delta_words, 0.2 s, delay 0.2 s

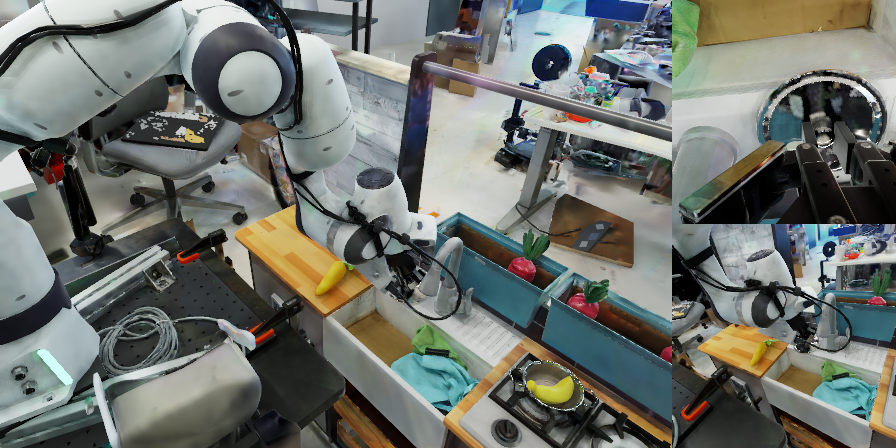R 165 719 755, 28 94 19, -58 0 82, 17. Camera 743, 0 59 81, 100 0 0

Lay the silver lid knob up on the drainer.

R left 1 up 1 near 1 tipaway 0 open 18
